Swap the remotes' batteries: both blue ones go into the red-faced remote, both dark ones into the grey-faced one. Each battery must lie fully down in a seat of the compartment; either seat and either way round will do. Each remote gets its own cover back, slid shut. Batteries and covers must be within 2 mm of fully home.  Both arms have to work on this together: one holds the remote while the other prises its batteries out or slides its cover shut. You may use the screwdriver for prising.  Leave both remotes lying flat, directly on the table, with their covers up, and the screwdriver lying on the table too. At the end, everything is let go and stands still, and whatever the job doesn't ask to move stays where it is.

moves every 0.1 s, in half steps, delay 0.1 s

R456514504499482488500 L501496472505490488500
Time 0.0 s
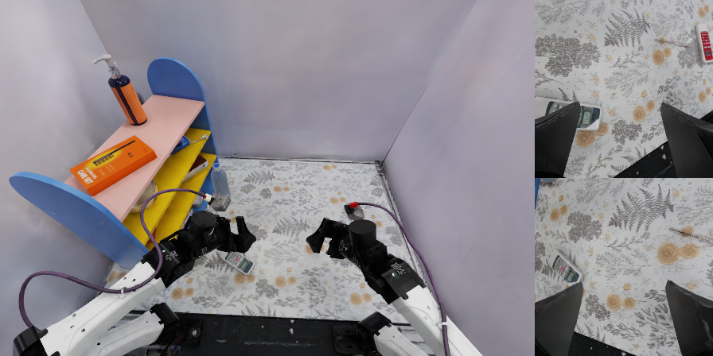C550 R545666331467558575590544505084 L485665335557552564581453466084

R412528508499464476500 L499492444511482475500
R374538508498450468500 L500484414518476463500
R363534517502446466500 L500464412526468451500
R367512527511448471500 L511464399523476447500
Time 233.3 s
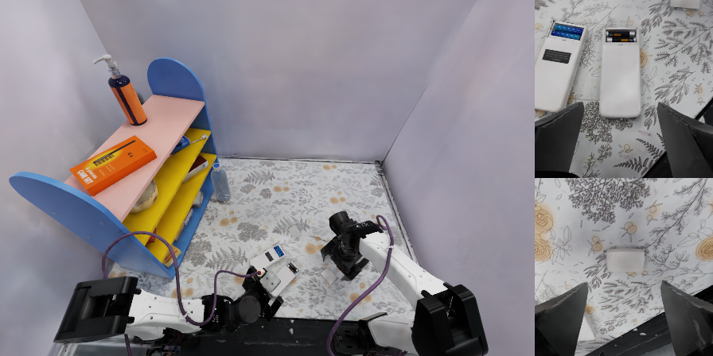C550 R563700319512599509561499421074 L509701305567543561568499426077

R502538506 L512538509500502500500
R500534510504502502500 L511534511
R501528512 L508530510500502500500
R501526512 L504520506
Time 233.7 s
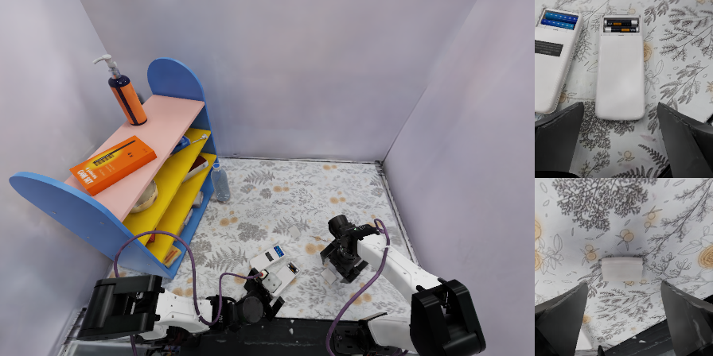C550 R563705318513599508561499421074 L510707306566544561568500427077

R502528510 L504508504
R502528508 L504502502
R502528506 L502504502
R502526506502500500500 L500506502
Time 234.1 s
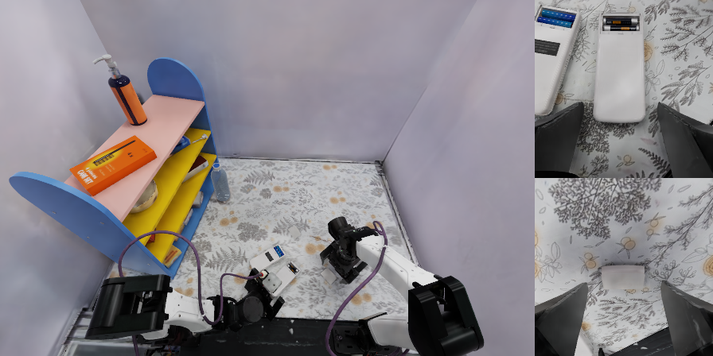C550 R563707319513599508560499420074 L511707306566543561568499427077

R504526504 L500506502
R504522504 L498508502
R504516504 L498508502
R502512506 L498504500
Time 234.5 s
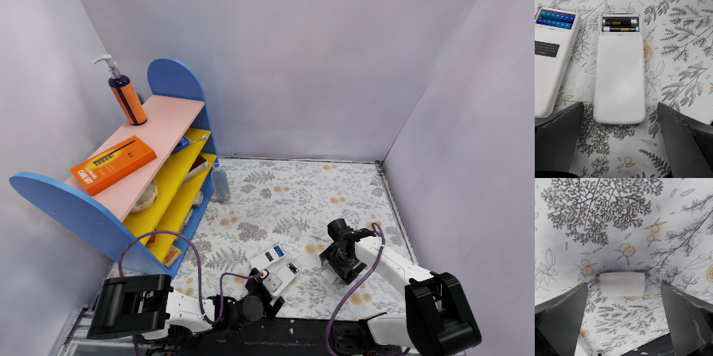C550 R564710318513599508560499420074 L511708306567543561568499426077

R502510504
R502510504
R504508502
R502504502
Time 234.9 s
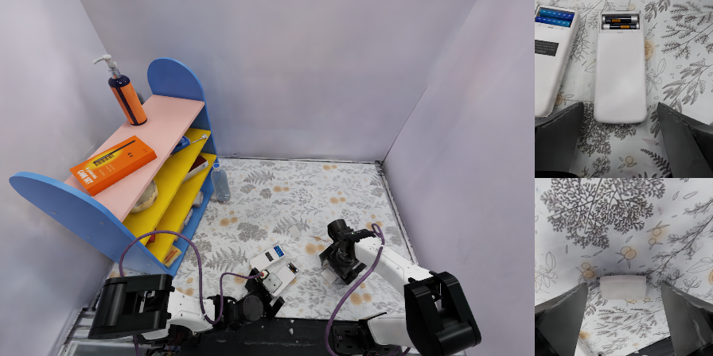C550 R564711319512599509560499420074 L510708306567544560567500426077

hold
hold
hold
hold
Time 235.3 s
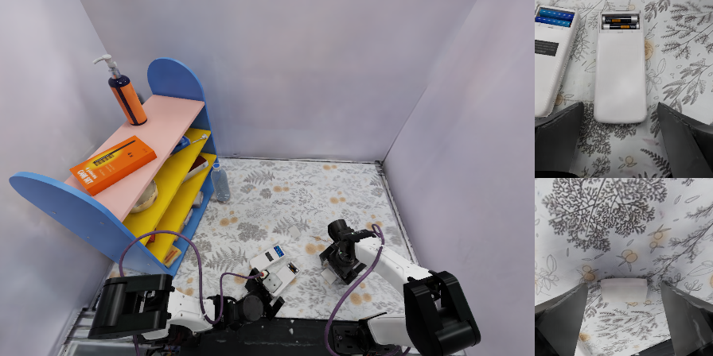C550 R564711319512599509560500420074 L510708306567544560567500426077

R500500500498500500493 L500498500500500500463
R500500500498500500493 L500498500500500500463
R500500498498500500486 L500500500500500500474
R500498500498500500486 L500500500500500500488
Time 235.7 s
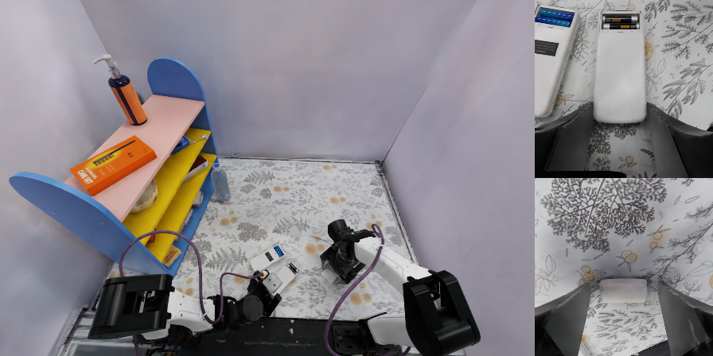C550 R564711319512599509561499420067 L510708306567544560567500426053

R500498500500500500486 L500498500500500500488
R500498500500500500486 L500498500500500500488
R500498500500500500486
R500498500500500500486
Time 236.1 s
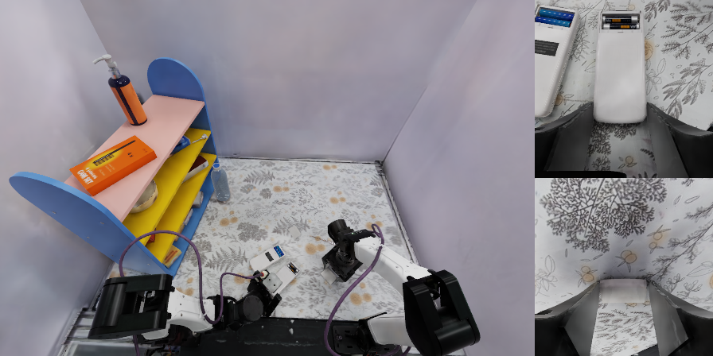C550 R564711319512599509561499420046 L510708306567544560567500426053

R500498500500500500486
R500498500500500500493
R500498500500500500493
R498486504506500502493
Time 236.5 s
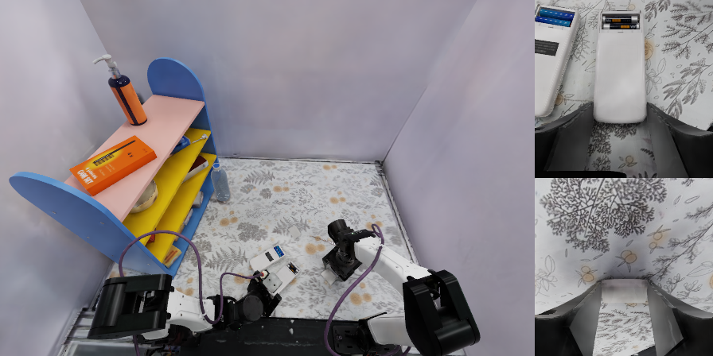C550 R564711319512599509561499420046 L510708306567544560567500426053

R498474510512500503490
R497462514518500505490
R495456516522500507490
R495456516522500507490
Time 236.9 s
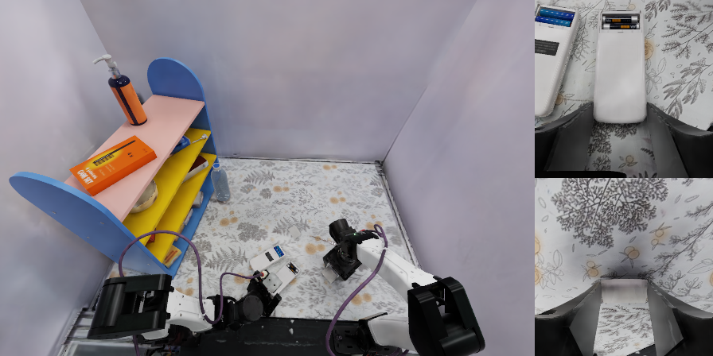C550 R564709320511598514561504421046 L510708306567544560567500426053

R495458516520500507490
R495460516520502507490
R495458518522502507490
R465462522517500511490
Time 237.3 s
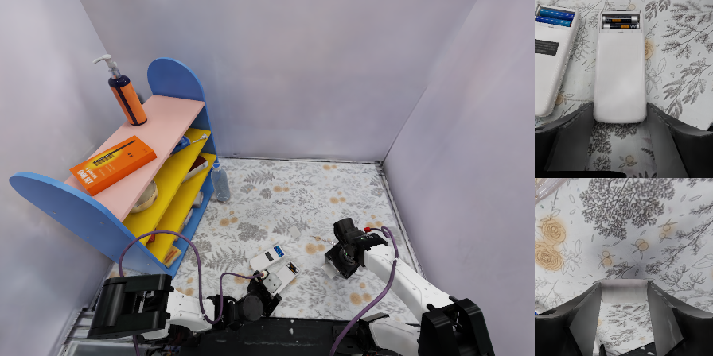C550 R563702322508597525560515422046 L510708306567544560567500426053

R437468523509498518490
R439478521503500516490
R423484522497498518490
R415490520493498518490
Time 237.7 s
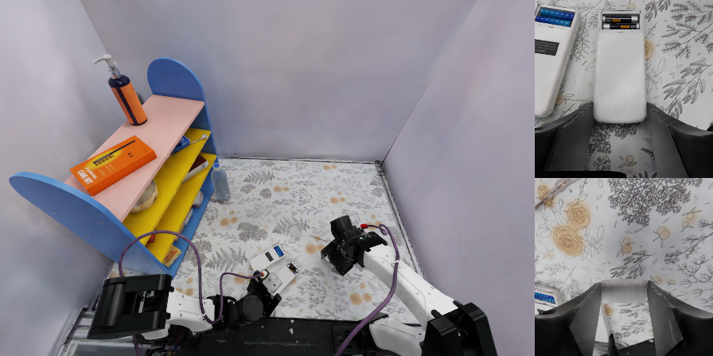C550 R557699324503596527561519423046 L510708306567544560567500426053

R399492523489494521490
R419492518493496518490
R421492518493496518490
R423492518493498518490
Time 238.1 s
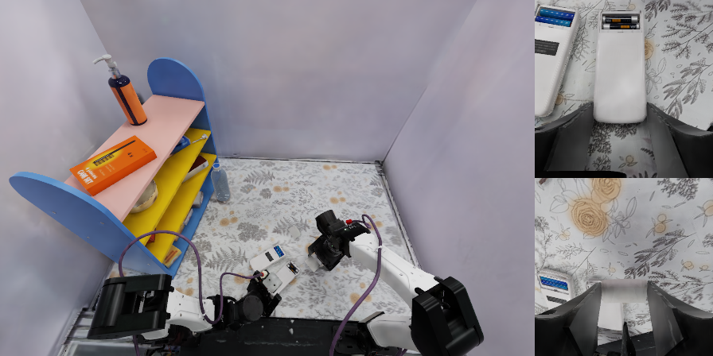C550 R547700326497598521564518425046 L510708306567544560567500426053

R415492522493496518490
R421494518493496516490
R441492513497498514490
R454500510496500510490
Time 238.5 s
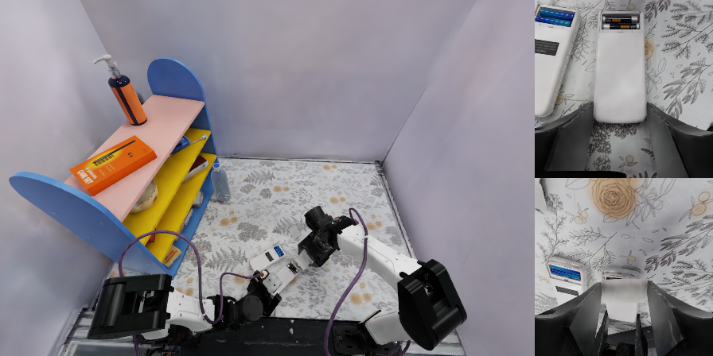C550 R537700329492598516566517427046 L510708306567544560567500426053

R466508508494500506490
R468514506492502502490
R472508505494502502490
R476504505
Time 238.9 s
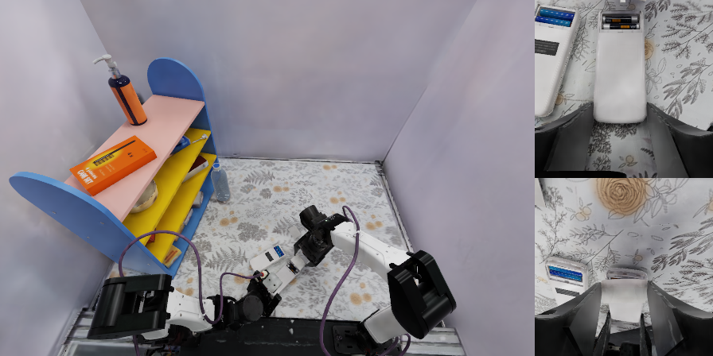C550 R535703329493599512566513426046 L510708306567544560567500426053

R480504503496502504490
R484508501496502502490
R484512501494502502490
R484508501
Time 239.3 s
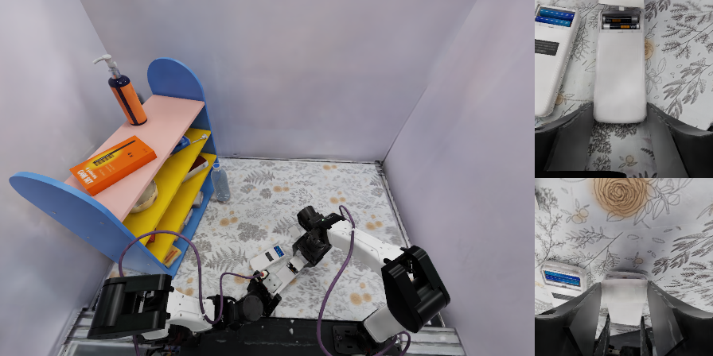C550 R535705328494599509567511426046 L510708306567544560567500426053

R482502503
R482498505
R482496505
R482496505
R482496505
R482496505
R484496505
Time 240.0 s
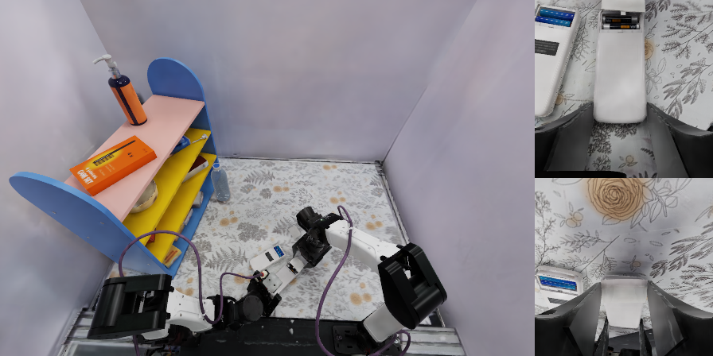C550 R535706328494600508566510426046 L510708306567544560567500426053

R486496507
R490496506
R494498506
hold
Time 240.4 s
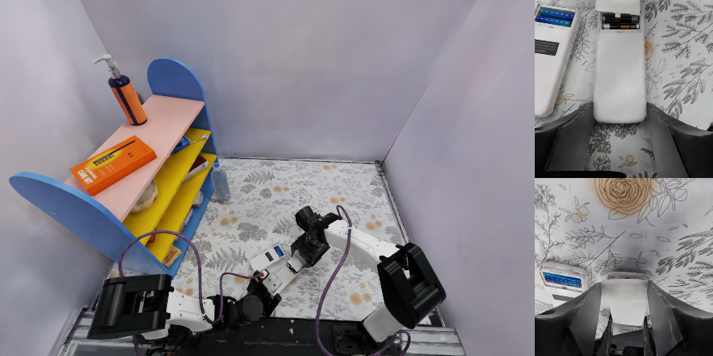C550 R533706329493599508566511425046 L510708306567544560567500426053

hold
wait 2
R504506498496500496490
R504514496494500496490
R506520492492500494490
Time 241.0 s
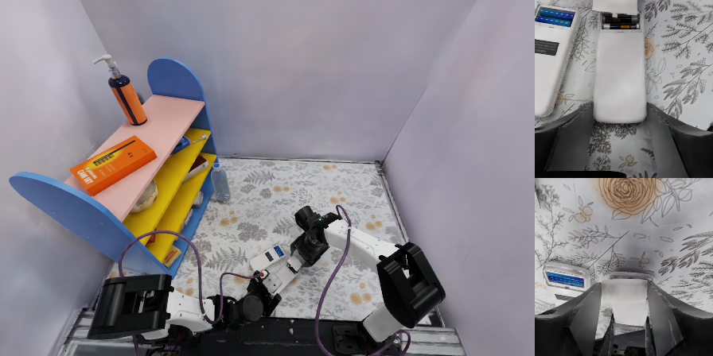C550 R533706329493599508566511425046 L510708306567544560567500426053

R507522488492500494490
R508516490494500494490
R506510492496500496490
R506506492
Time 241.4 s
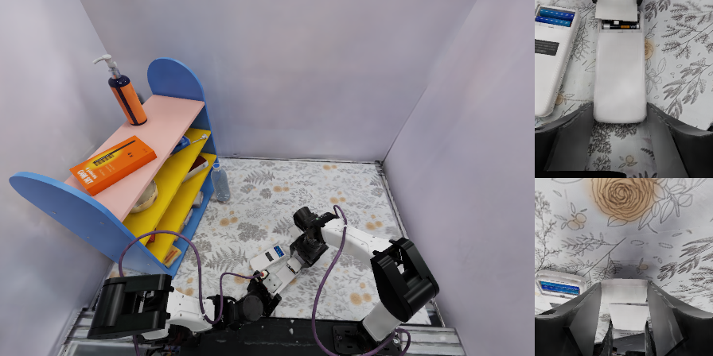C550 R533709329494600505566508425046 L510708306567544560567500426053

R506504494
R506504494
R506504494
R506504494
R508504490
R509504484
R513504479
R515504475
R513500479
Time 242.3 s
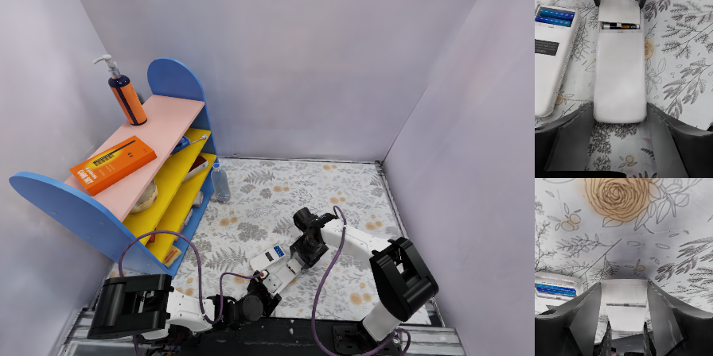C550 R533709328494600505566507425046 L510708306567544560567500426053

R511500483
R511500483
R511500485
R511500485
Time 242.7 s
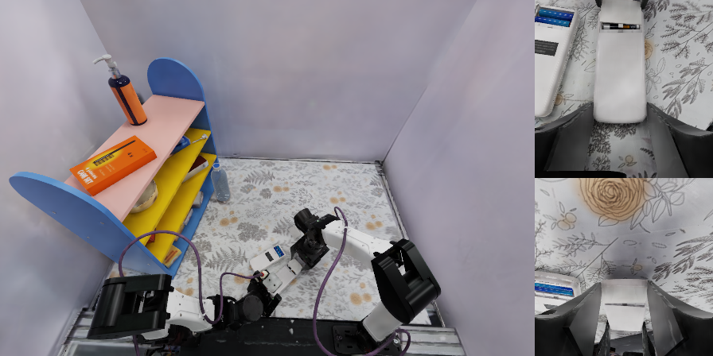C550 R534709327494600505565508425046 L510708306567544560567500426053

R509500486
R508502490
R506502492
R506502494 L496502504
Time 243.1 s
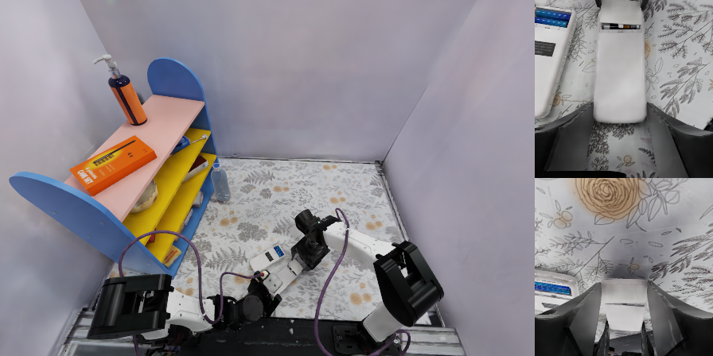C550 R534709327494600506565509425046 L511708306567544559566499425053

R506502494 L496500504
R506502494 L496502504
R506502494 L496500504
R506502494 L496502504
R504502496 L496500504
R504502496 L496500504
R504502496 L496500504
R504502496 L496500504
R504500496 L496502504
R504500496 L496500504
R504502496 L496500504
R504502496 L496500504
R504500496 L496500504
R504500496 L496502504
R504500496 L496500504
R504500496 L498500504
R504500496498500498531 L496502504
R504502496498500498531 L498500504
R502500498498500500525 L498502502
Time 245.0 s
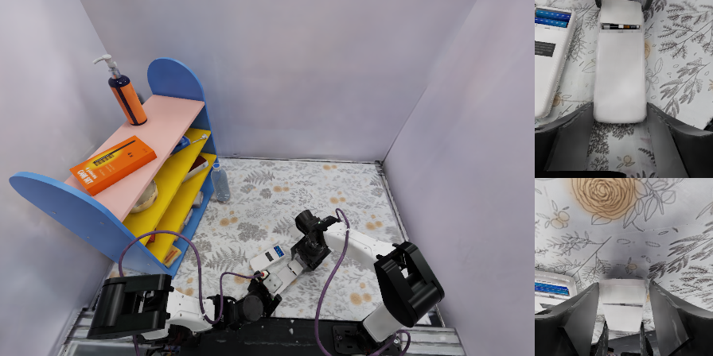C550 R535709326495600505565507425062 L511708306567544560567500426053

R492500508 L502502498
R492500508 L502502498
R492500508 L502502496
R492500508 L502502496
R493500512496498500500 L502502496
R491500516492498494500 L502502498
R487500523486496501500 L502502498
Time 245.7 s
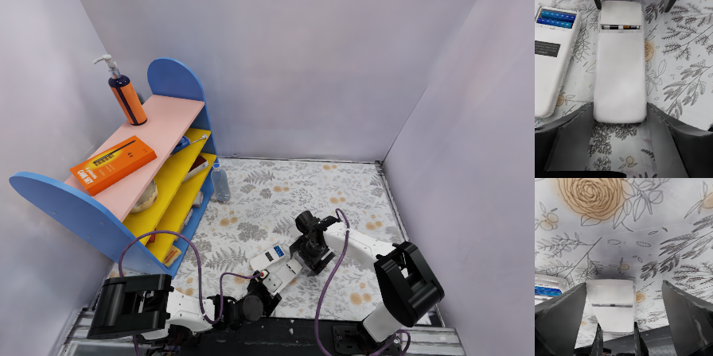C550 R536710325497600502566503425076 L510708307566543561568500426053

R483498525484494507500 L502502496
R489496525485496517500 L504504494
R495496524485498523500 L504504492
R497496524485498527500 L504504492
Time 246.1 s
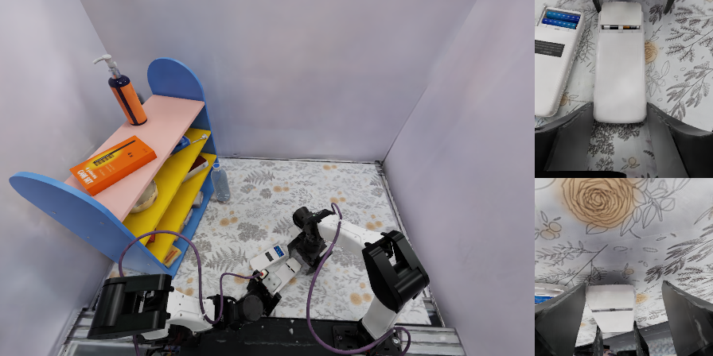C550 R535711326495600492567497426076 L510708307565543562569501427053

R497496526485498527500 L504502492
R495496526487498525500 L504504492
R495496528491500522500 L504504494
R495496528495500520500 L502502494
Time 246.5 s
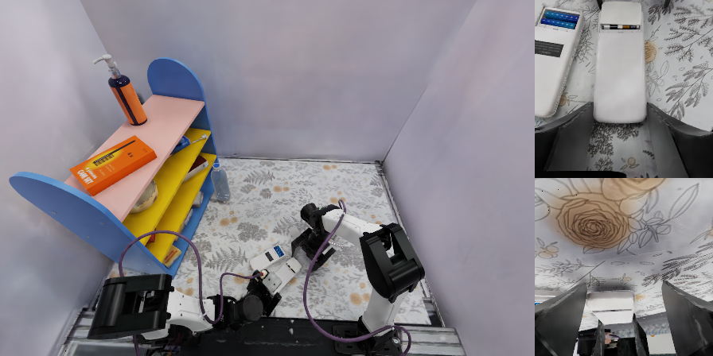C550 R537712327488598483567495426076 L510708307566543562568501427053

R489494529499500516500 L504502494
R487494529503500512500 L502502494
R485492529506500510500 L502500496
R485494529506502510500
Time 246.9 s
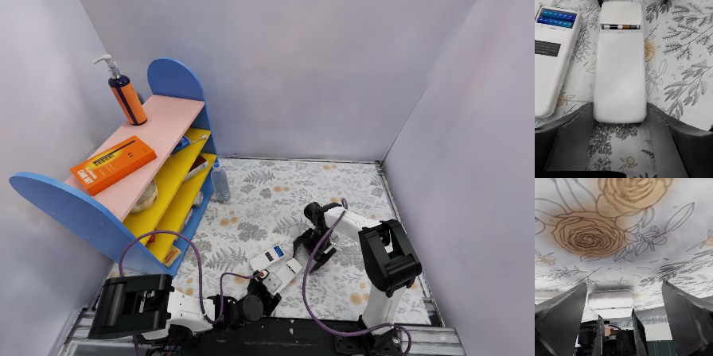C550 R538712327484596479567495426076 L510708306566544561567500426053

R485494529506502510500
R487494527506502508500
R491496520506502506500
R493498514506502504500
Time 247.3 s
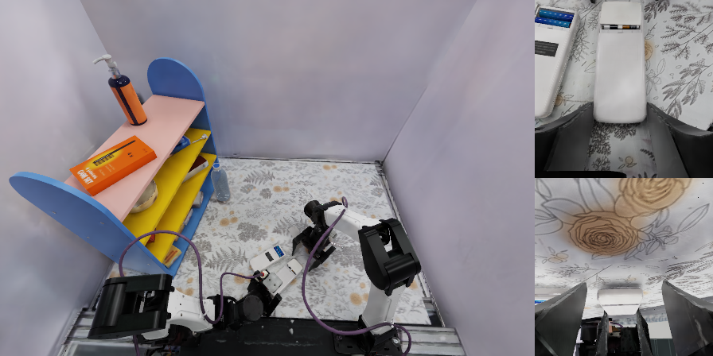C550 R537711330481596480567498426076 L511708306567544560567500426053

R496500510
R498500506
hold
hold
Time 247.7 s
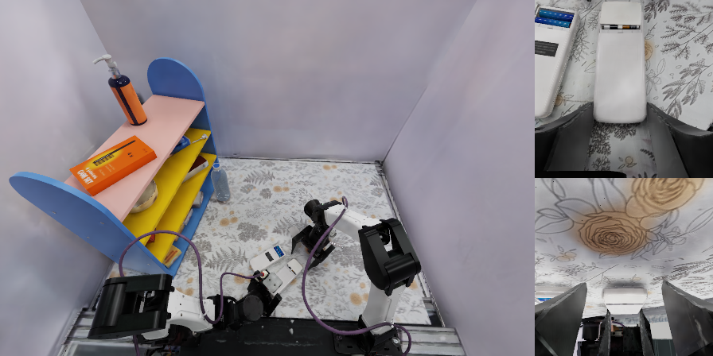C550 R537711331480596481567499426076 L511708306567544560567500426053

hold
hold
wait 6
R502500498500500498493
R500498498500500500493
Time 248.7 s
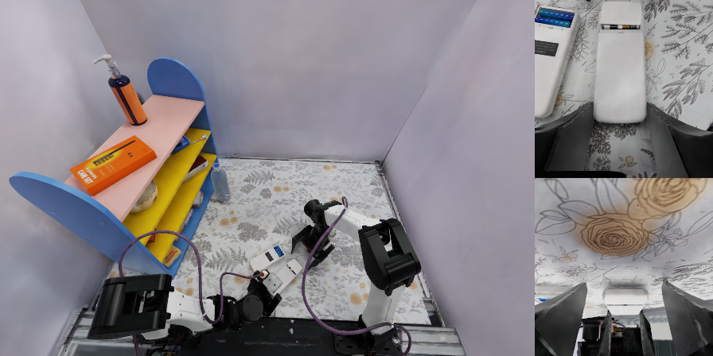C550 R537712330480596481567499426074 L510708306567544560567500426053

R500498500500500500486
R500498500500500500486
R500500500500500500486
R500500502500500500486
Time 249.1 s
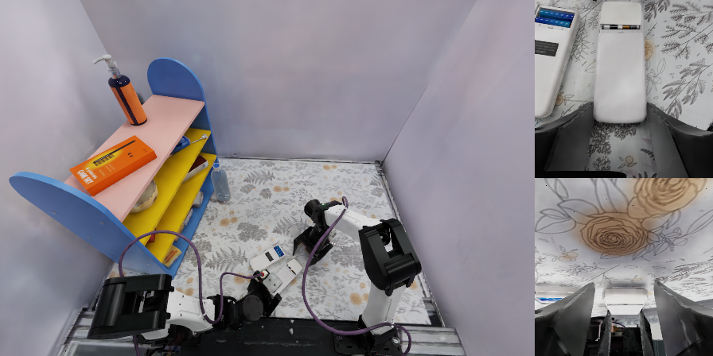C550 R537711331480596482567500426056 L510708306567544560567500426053

R500500502500500500486
R500500502500500500486
R500500502500500500486
R500500502500500500487
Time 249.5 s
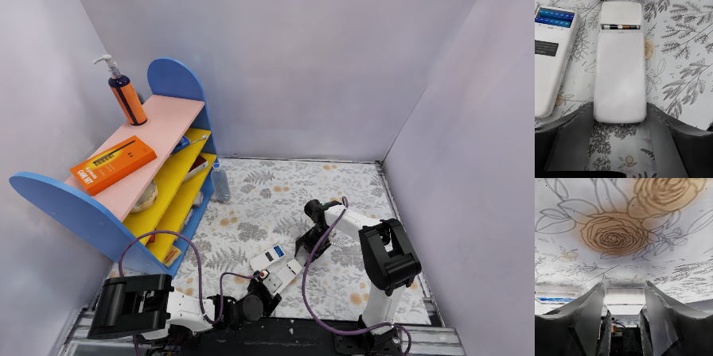C550 R537711331480596482567500426036 L510708306567544560567500426053

R500500502500500500492
hold
hold
hold
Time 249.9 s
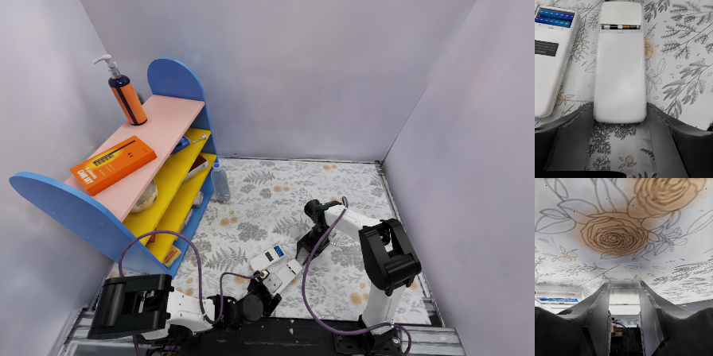C550 R537711331480596482567500426029 L510708306567544560567500426053

hold
R494500498
R490498492
R483498489
R481498485500502500500
R479496481
R479496477
R483498479
